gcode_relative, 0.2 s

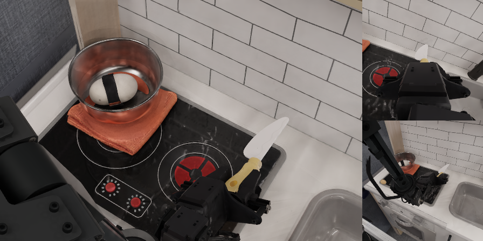R 320 -58 68, 93 1 -36, 14 -93 33, 29. Camera 43 -174 616, 47 32 -82, 56 -83 0

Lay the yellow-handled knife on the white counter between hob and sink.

G91 G1 X0.3 Y-11.8 Z1.3 A-3.2 B0.3 C1.5 S0.5
